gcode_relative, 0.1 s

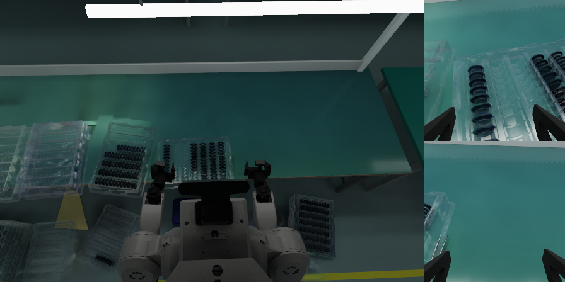R 455 -247 129, 93 1 -37, 2 -100 3, 89. L 450 233 134, 90 -15 -41, -18 -98 -3, 76. Camera -17 19 1361, 44 -2 -90, -2 -100 2

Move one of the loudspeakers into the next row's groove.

T2 G91 G1 X7.6 Y-4.2 Z0.4 A1.3 B1.4 C-3.6 S65.7
